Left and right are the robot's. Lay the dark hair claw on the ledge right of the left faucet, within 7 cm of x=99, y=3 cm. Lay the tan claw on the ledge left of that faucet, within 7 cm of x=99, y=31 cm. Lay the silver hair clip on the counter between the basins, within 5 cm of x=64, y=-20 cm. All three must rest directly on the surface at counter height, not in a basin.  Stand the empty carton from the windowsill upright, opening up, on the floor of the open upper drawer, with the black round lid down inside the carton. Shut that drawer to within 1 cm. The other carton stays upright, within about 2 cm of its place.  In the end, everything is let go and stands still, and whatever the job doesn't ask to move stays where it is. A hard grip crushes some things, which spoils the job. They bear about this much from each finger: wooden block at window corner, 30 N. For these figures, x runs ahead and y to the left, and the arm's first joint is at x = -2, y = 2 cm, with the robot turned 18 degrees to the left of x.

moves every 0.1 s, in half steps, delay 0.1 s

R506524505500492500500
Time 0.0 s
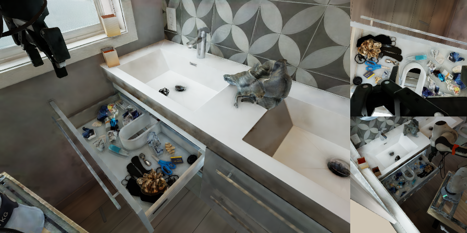C544 R431552340488599496413491549082e371484246

R513548510501486498500
R527592523503470497494
R537626530503460497494
R546656534503450497491
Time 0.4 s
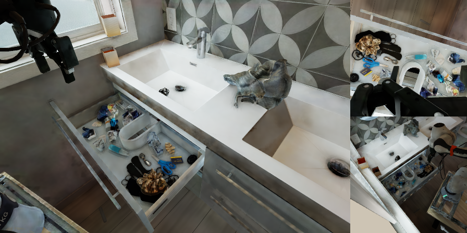C544 R433559343489599496410491542079e372483248

R549670536503444497495
R552678540504440495490
R552678540503438495494
R553678542503436495485
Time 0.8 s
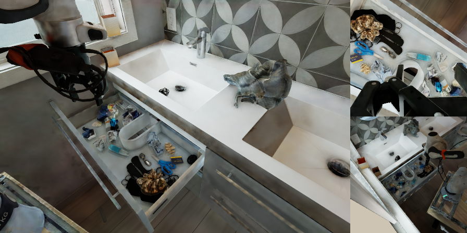C544 R439584349492600497402492516067e381478258

R553678542503436495490
R558678542503436495484
R559680543503436495490
R559680545503438495489
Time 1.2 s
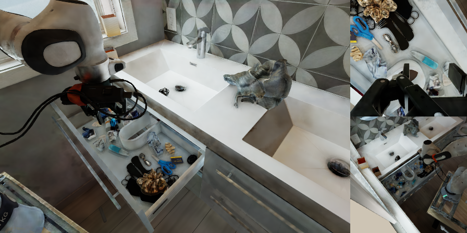C544 R446610355496600498401495484052e394475279

R559678545502440496494
R559664545501446494495
R559650545501450494500
R549628542500458496495
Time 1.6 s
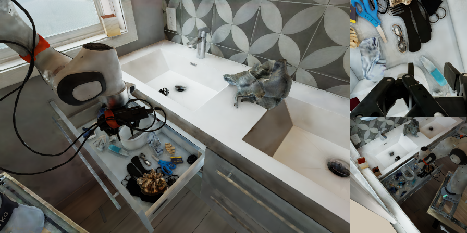C544 R452634359498600499410498456043e404481306

R544608538502466496495
R538580531503474499495
R532558526504482500500
R522532519504488500500
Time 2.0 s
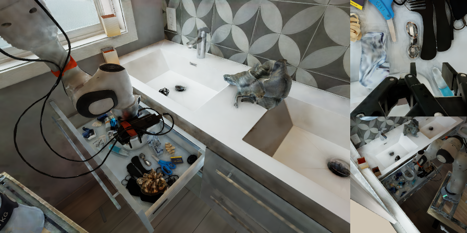C544 R456649363500600498419499442038e411490322

R516514514504494500500
R510504511
R507498510
R507498510
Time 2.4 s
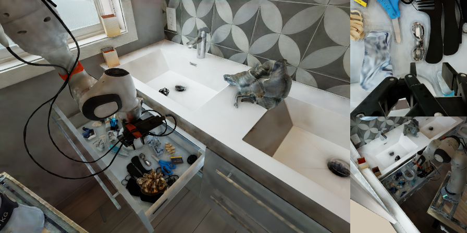C544 R458654365500600498422499438038e414493326

R506498507
R506498505
R505500503
hold
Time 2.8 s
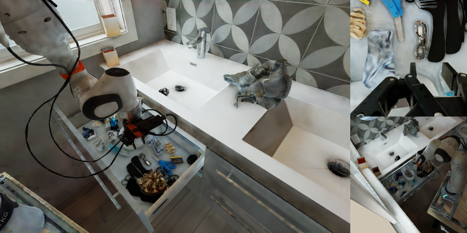C544 R459653365500600500422500438038e414493325

hold
hold
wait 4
R497520501500498500500
R497542501
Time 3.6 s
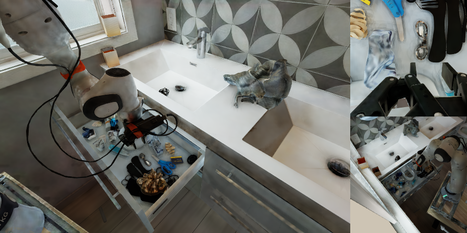C544 R459653366500600500422500438038e415494326

R496566500500494500500
R496582498500492500500
R498582499498494499500
R502576501498496499500
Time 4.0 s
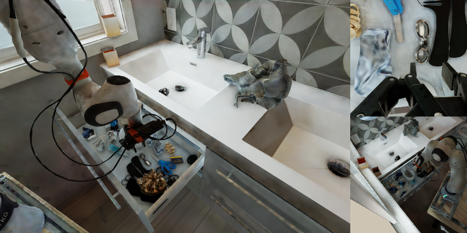C544 R458661365500600500423500436038e419498329

R503568503
R504560506
R504550506
R505542504
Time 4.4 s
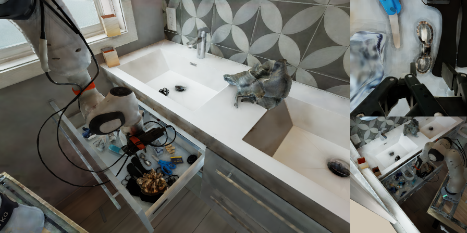C544 R458670365501600500424500435038e423506334

R505528504
R503514503
R503506503
hold
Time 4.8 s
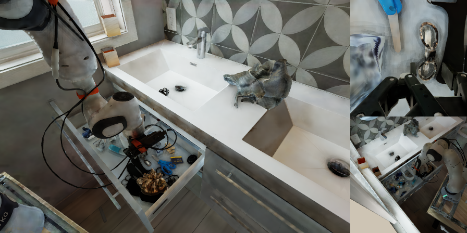C544 R458676365501600499424500435038e426510337

hold
hold
hold
R501498498501498503479
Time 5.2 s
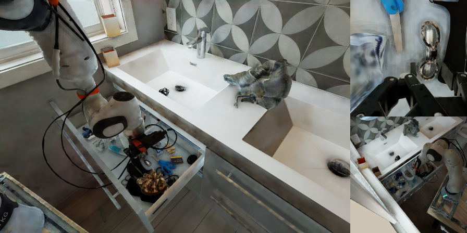C544 R458676366501600500424500435038e426510337

R498498499501498503479
R501498498500500500482
R499500497500500500492
R497500497500500500495
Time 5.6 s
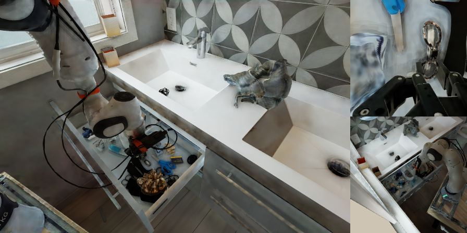C544 R458676366500600500424500434022e427510336

R497500497500500500495
R497500497500500500495
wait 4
R497480497
R497460497
R497440497
R496424494
R493424490
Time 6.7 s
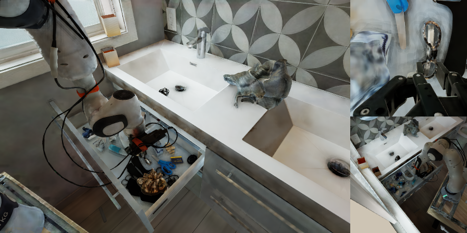C544 R459673367501600502424502435021e426508335

R491430487
R489448486
R487464485495498502490
R489478486493498501490
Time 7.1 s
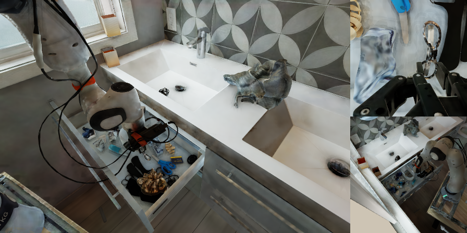C544 R460666368500600503424502435021e423503331

R491484487494498499490
R492484488
R492484488
R493486490
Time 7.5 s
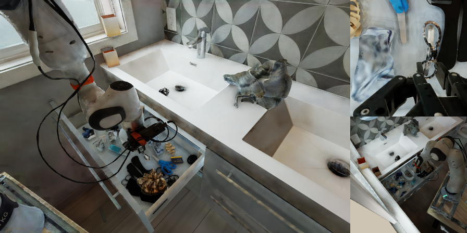C544 R459665367500600501425501434021e422502331

R495488496
R496492498
R498496499
hold
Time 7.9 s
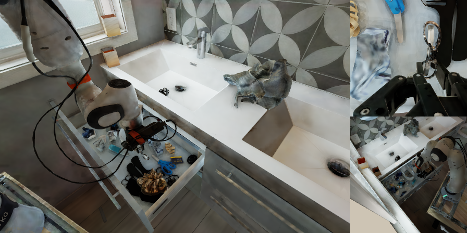C544 R458663366500600500425500434021e420500331

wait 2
R502504501
R502504501
R502504501
R502504501
R502504501
R502504501
R507482499500504500490
R513460495500508500490
R525418489500514500490
R528380487502518501490
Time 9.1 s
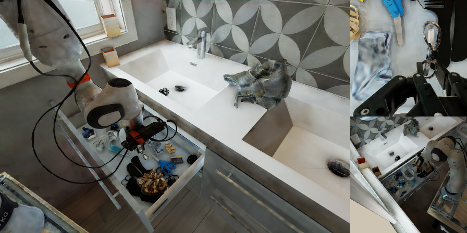C544 R459661365501600499423500436021e419498329

R530344483502522501490
R528324478502524501490
R525314474504526502490
R522314473504528502490
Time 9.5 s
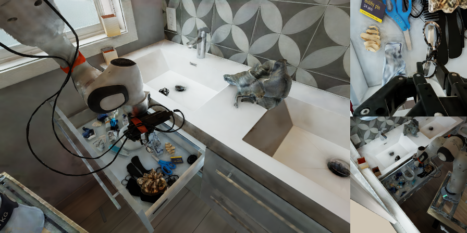C544 R467642363501600498417500445020e412488318

R528318473504528502490
R536326475504530502490
R568350487504530502490
R602370499504532502490
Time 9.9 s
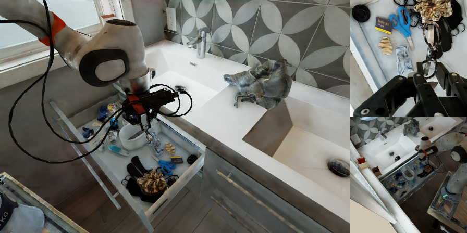C544 R473619359500600499410500456020e405479300

R638412511502530501490
R663446520500530500490
R675476533500528500490
R681496542499528502490
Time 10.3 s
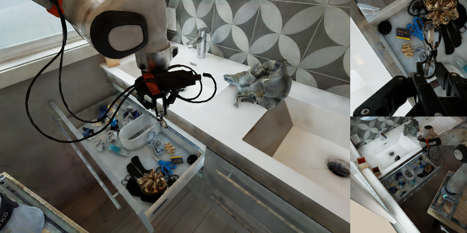C544 R489601357501600501404501471020e405478295

R682506549498526504490
R683508552498524504490
R671516551498518504490
R659522547501516503490
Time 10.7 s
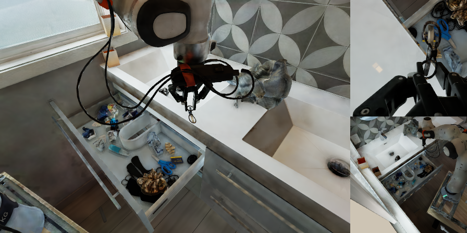C544 R516597359501600499401501488020e418486309

R632542544501510503490
R612558539
R582566536
R563568536505496504490
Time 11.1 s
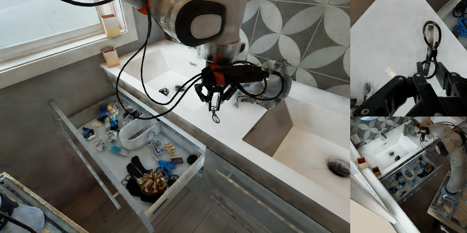C544 R535601361502600497400502496020e429497318

R539558536507494503490
R524548533509494504490
R514532531509494504490
R511520529510494502490
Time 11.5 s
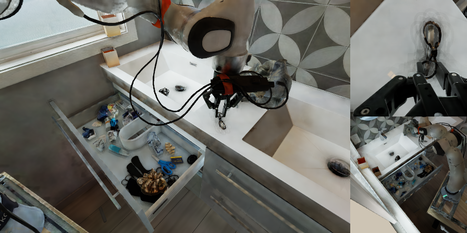C544 R540609361501600495400501496020e435504322

R509512528510494502490
R506510529510494502490
R504510529510494502490
R505512527510494502490
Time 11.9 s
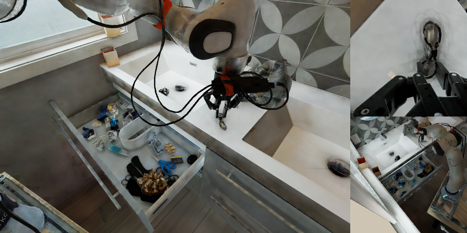C544 R540610362501600496400501496020e436505322

R506510520508496502490
R505508513505498503490
R503510508
R500510504
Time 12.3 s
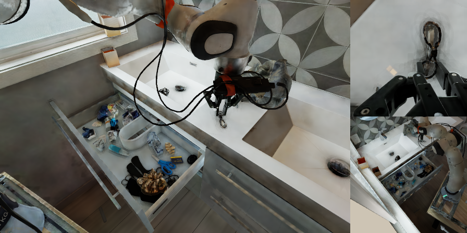C544 R541610365500600500400500494020e437505322

R497508501
R496510500
R495508497
R495508497
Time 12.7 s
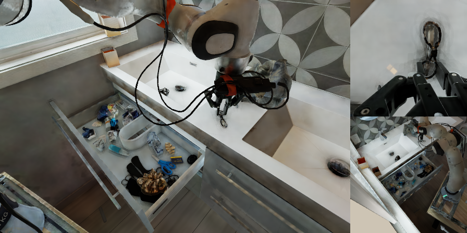C544 R542610365500600500400500494020e437506322

R495508497
R495508497
R495508497
R495508497
R495508497499500502518
R495508497499500502518
R495508497499500502517
R499498497498500499508
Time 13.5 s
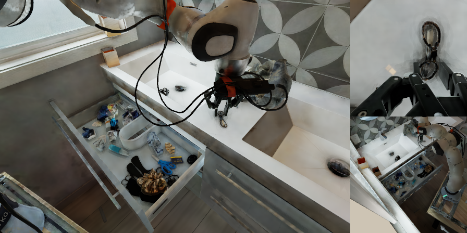C544 R541612365499600500400499494034e437507322

R501492498
R501492498
R501492498
R501492498
R501492498
R501492498
R501492498
R501492498
R501492498
R501492498
R499494497
R500494496
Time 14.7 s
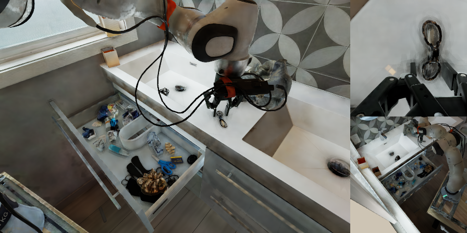C544 R541612366499600500400499494038e437507323

R499496497
R497498497
hold
R496502498
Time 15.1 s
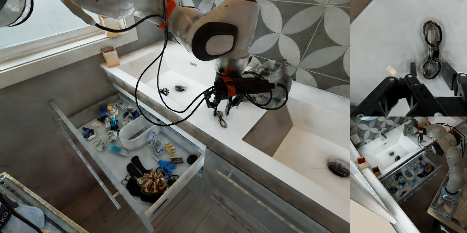C544 R541611365500600500400500494038e437507323

R496502498
R496502498
R497502497
hold
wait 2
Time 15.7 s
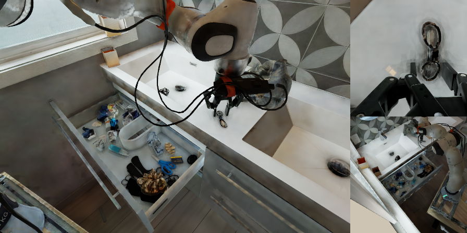C544 R541611365500600499400500494038e437506323

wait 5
R501476503500498500500
R501452503500496500500
R477430525500492500506
R455418545500490504506
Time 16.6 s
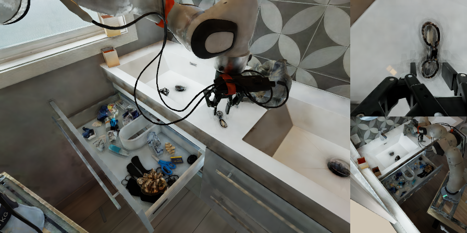C544 R541609365501600499400500493038e437506322

R418434581500488504521
R394454605497486505516
R377478622497486505525
R371492625497486507515
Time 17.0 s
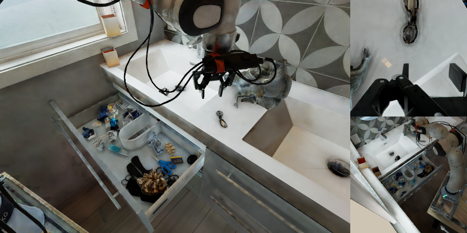C544 R531598378501600499401500487058e430500323

R374506624497486505523
R382516622497486505516
R393530622497486505508
R401542624497486505500
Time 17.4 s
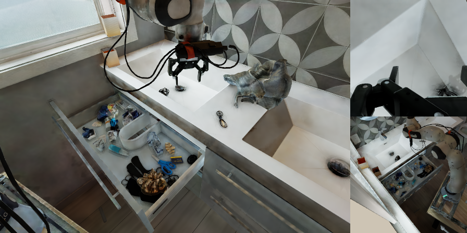C544 R511598398499600498402499479083e423499327

R416558624496488505500
R432572627497488503500
R448576621497488503500
R460574614497490501500
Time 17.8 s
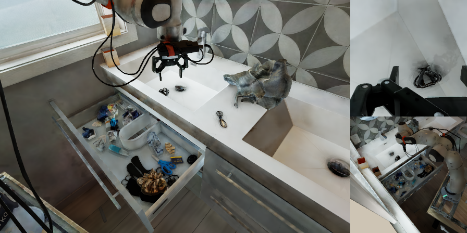C544 R496604414497600497404496473082e420502333

R474564598497492501500
R482552586499494502500
R490540568
R493530552498496504500
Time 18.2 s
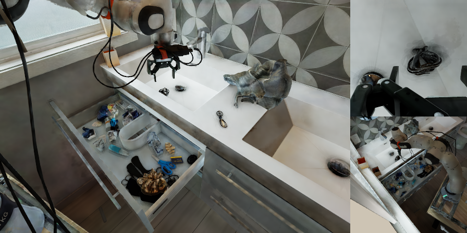C544 R487614429497600497405496468082e420511341

R500520533
R505514522
R507510514
R506508511
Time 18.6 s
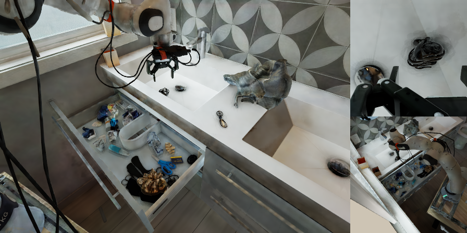C544 R486616433497600496406496466082e420515344

R507508510
R507508508
R509508509
R509504509
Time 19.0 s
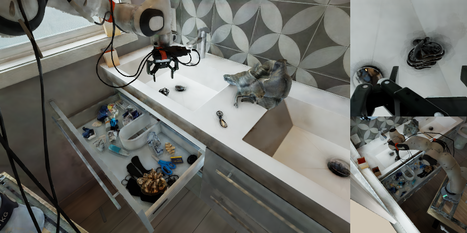C544 R486617434496600495406495466082e421517344

R505500509
R501496507
R498494504
R497496501
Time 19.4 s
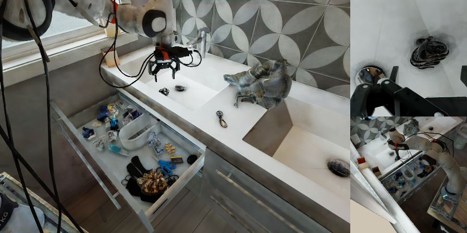C544 R487617435496600495406494466082e422519345

R496498498
R497500497
R497500497
R497500497
R497500497
R497500497
R497500497
R497500497
R497500497
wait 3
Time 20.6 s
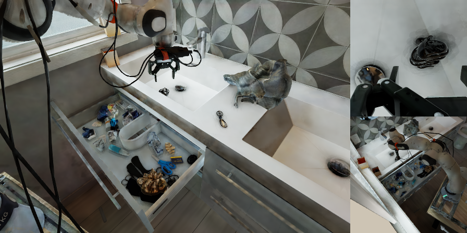C544 R487617435495600495406494466082e422519345

R498496499
R498496499
R496520498499496502500
R493544497498490508500
R493560497498488510500
R498570499498488510500
R502570501498490508500
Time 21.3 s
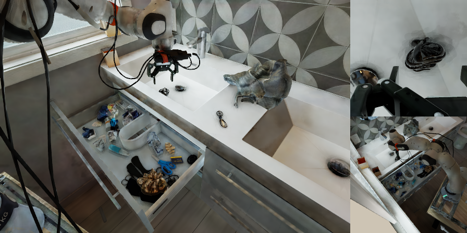C544 R484621433493600494407491465082e423520345

R506564505500492504500
R508558510503492503500
R508556515504494500500
R510552516506494501500
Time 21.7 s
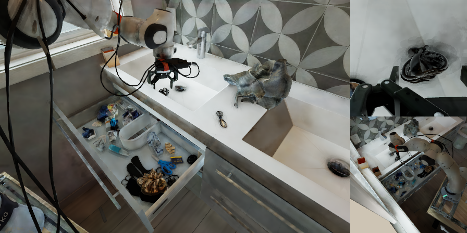C544 R483630431490599491408488463082e424523346

R508550515506494501500
R509538513504496502500
R508528510504496502500
R507522508
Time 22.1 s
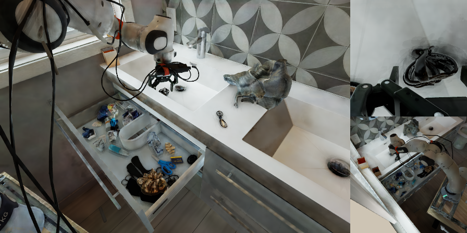C544 R484634432491599492408489462082e425526347

R505522509
R505522509
R507522510
R506520507
R504516506
R500508504
